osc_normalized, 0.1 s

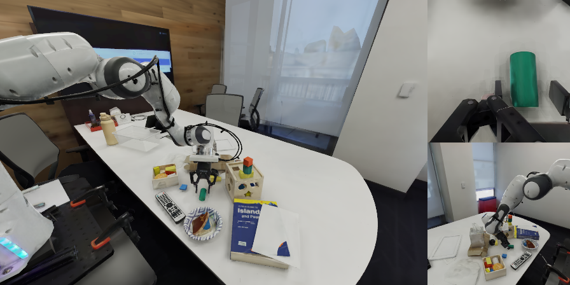R 562 -86 21, -47 -33 -82, -58 82 1, 57. Camera 114 -529 591, 70 57 -43, 63 -77 -1

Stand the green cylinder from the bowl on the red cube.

[-0.001, -0.001, 0.002, 0.000, 0.000, 0.000, 0.59]
